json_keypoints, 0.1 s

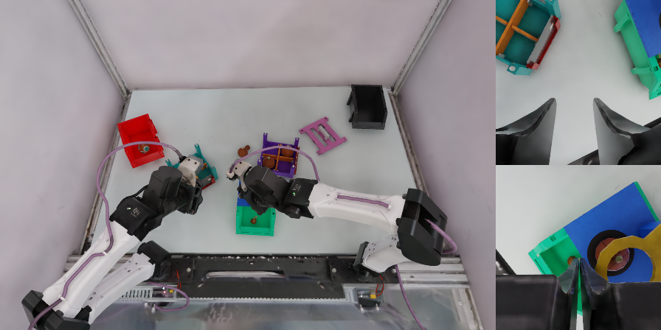R 179 33 137, 40 56 -73, 82 -58 1, 1. L 185 194 161, 65 -34 -68, -44 -90 3, 35. Camera -174 13 968, 50 3 -87, 1 -100 -3
{"right": {"points": [131.2, -34.4, 224.5, 170.9, 38.7, 137.4, 188.1, 26.5, 137.5]}, "left": {"points": [107.5, 235.4, 242.4, 173.1, 169.6, 161.6, 197.7, 219.2, 160.1]}}

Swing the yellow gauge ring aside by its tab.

{"right": {"points": [128.0, -71.0, 225.2, 169.4, 3.4, 140.0, 187.0, -9.4, 140.1]}, "left": {"points": [107.6, 235.3, 242.7, 173.2, 169.5, 161.9, 197.7, 219.1, 160.4]}}
